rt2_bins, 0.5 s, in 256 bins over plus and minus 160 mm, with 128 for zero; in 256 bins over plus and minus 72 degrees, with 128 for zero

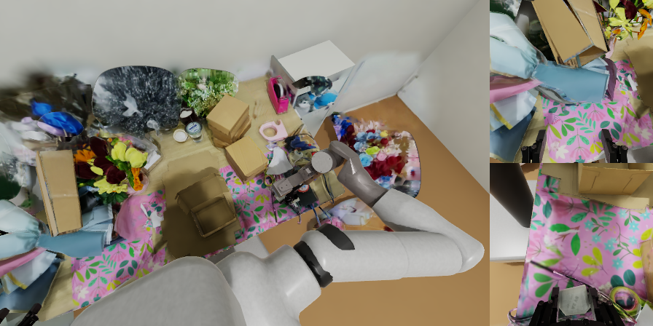R 188 -334 77, 5 49 -87, 100 -5 3, 38. L 261 426 255, 74 -35 -58, -40 -91 3, 70. Camera 73 -107 861, 36 -22 -91, -53 -85 0

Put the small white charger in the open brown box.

0 150 221 146 163 116 102 158 128 128 128 128 128 128 0
